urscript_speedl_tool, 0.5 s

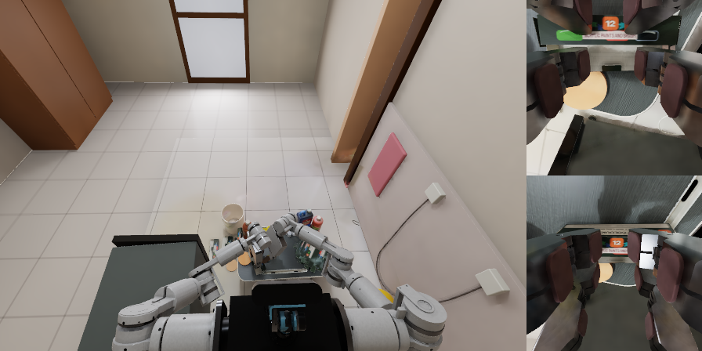R 17 1497 579, -35 93 -13, 35 0 -94, 43. L -26 1499 556, 1 100 -1, 35 -1 -94, 67. Camera 1549, 1 76 65, 100 -2 0

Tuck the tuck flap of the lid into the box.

speedl(in_tool([0.001, 0.000, 0.000, 0.00, 0.00, 0.00]), a=5) # right
rq_move(148) # right
speedl(in_tool([-0.022, 0.005, -0.015, 0.02, 0.13, -0.02]), a=5) # left
rq_move(106) # left
